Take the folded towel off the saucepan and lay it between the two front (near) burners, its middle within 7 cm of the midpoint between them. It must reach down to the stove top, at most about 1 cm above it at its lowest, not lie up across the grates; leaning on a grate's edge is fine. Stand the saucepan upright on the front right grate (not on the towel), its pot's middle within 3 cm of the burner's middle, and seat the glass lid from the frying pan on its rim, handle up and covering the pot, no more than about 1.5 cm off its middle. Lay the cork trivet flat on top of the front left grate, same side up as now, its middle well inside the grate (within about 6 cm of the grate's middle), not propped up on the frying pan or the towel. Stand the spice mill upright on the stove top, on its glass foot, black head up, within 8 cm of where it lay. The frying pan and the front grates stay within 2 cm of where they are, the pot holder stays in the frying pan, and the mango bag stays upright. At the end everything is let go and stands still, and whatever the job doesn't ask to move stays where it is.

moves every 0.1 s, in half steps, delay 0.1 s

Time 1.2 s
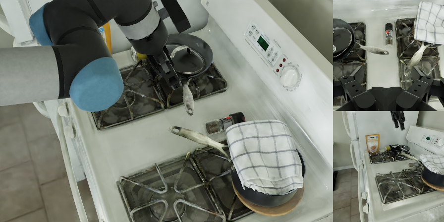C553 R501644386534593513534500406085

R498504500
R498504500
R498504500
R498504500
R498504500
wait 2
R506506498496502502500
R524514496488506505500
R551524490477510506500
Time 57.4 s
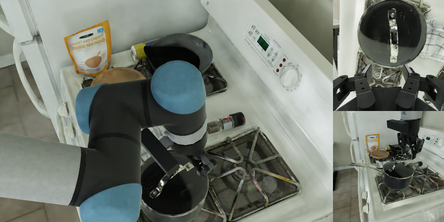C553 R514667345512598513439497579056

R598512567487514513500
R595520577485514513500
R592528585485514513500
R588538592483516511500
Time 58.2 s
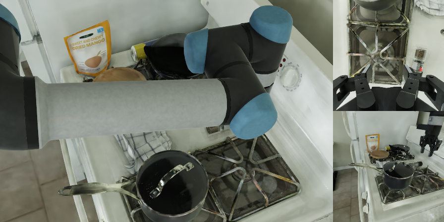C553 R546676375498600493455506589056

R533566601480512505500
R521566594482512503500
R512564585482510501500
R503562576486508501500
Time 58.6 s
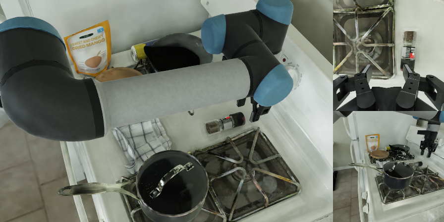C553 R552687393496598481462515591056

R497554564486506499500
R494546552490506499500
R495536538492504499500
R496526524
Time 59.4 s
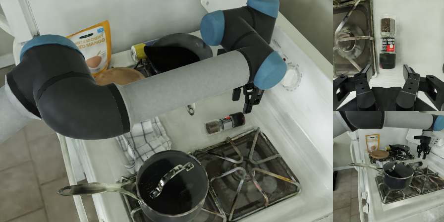C553 R552698406495596473466524591056

hold
hold
hold
R498512498
R496524494498502500500
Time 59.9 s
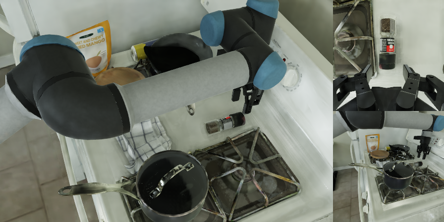C553 R552698406495596473466524591056

R497532490
R497528488
R499516490
R499514490500502498500
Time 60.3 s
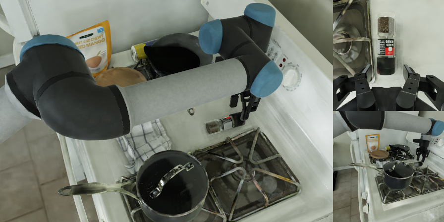C553 R551705405494596472467525591056

R501514488
R499522486
R501520486500502500500
R501510490
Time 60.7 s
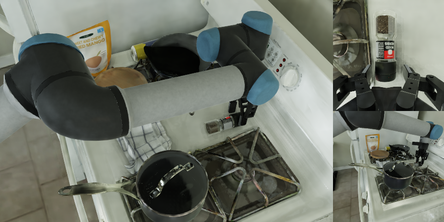C553 R550709403494596472468525591056

R503502492
R502500494
R502498494500502498460
R502496494500502498460
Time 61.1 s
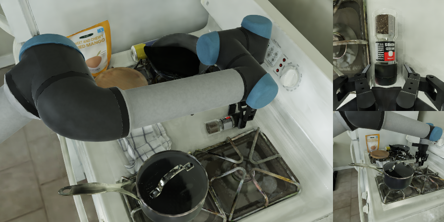C553 R550711403494596472468525592055

R502496494500500500460
R502492496500500500460
R502492496500500500461
R502496498500502498461
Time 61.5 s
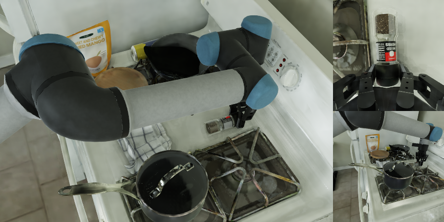C553 R550711402494596472469525592040

R502496498
R502496500
R500496500
hold
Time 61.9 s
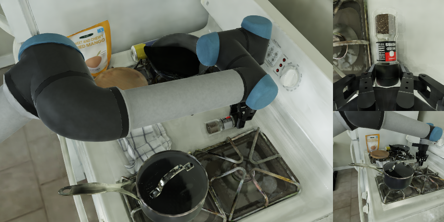C553 R550711402495596472469525592040

R501466510
R505432520
R499420514512490497490
R490438499523478492490
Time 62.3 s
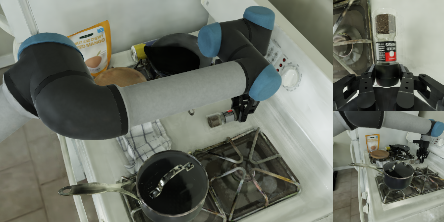C553 R551703404495596472469525592040

R483450489531472488490
R485446489531472488490
R487446487533472488490
R487444487531472488490
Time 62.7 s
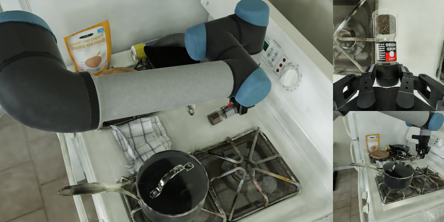C553 R549693402505599490455511589039

R487444487531472488490
R485444487531474488490
R485446487533472488490
R485444487531472488490
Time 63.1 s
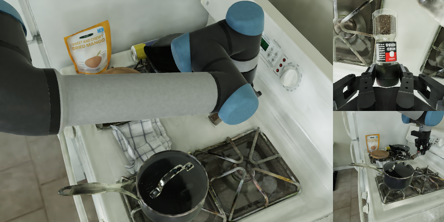C553 R546683400512599512441498581039

R485444487531472488490
R485444487531474488490
R491466491521484491490
R496484498508492497490
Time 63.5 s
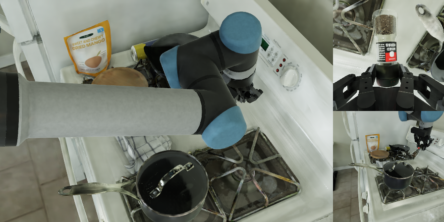C553 R544673397516593532428488568039

hold
hold
hold
hold
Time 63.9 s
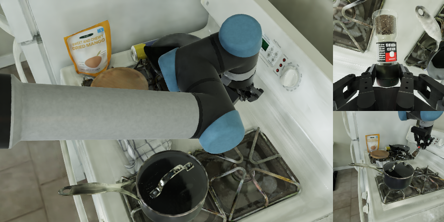C553 R543672397516593534426488567039

R498504502
R494510504502494502490
R490518505506486504490
R485526507508476507490
R481536507511472509490
R477542508513466511490
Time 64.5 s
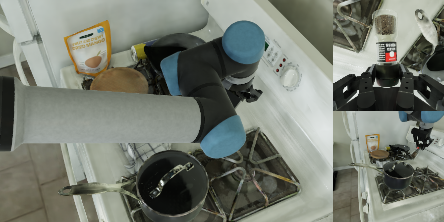C553 R541674398510592539421484559039

R475542510517464511490
R473542510521460510490
R473540510528460508490
R475538510532458506490
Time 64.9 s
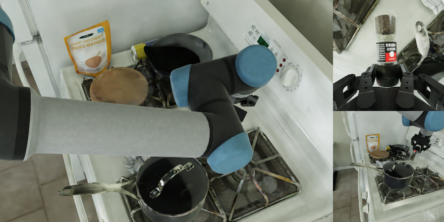C553 R537680400495586550411474536039

R475534510536460507490
R481526511540464503490
R485520509544468499490
R493514508546472495490
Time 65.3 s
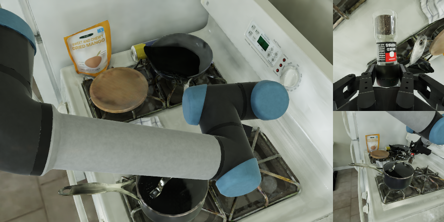C553 R532685402478573565406467506039

R500512504547478493490
R506508500547484491490
R512504499545488489490
R516504495543492487490
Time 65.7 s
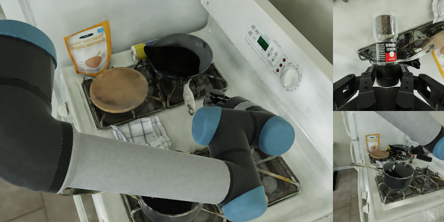C553 R532685403472552581405474484039

R523502494539496487490
R525502490535502486490
R525502490531504488490
R525504490527506490490
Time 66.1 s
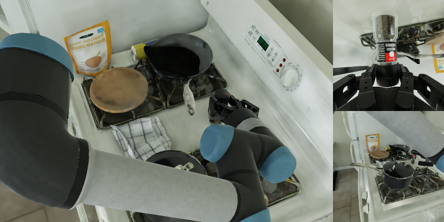C553 R536684402474534590404487477039

R523506492521504491490
R519506491515504493490
R513506493508504495490
R506506496
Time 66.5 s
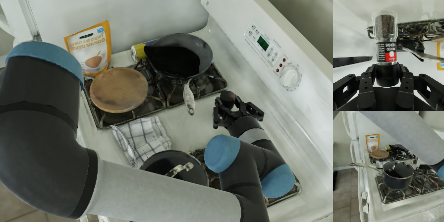C553 R539684401478524595402496478039

R502508498
R500506498
R500506498
R500506500
R500504500
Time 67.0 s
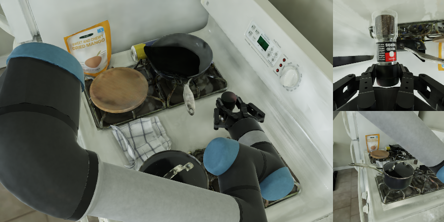C553 R540685401479523595402497479039

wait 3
R500514500
R500526500502498502490
R498534500
R500524500
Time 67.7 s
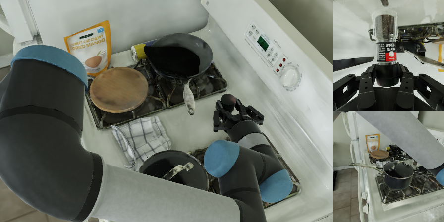C553 R540688401478522595402496479039

R500514500
R502510500
R502506500500500500521
R500504500500500500521
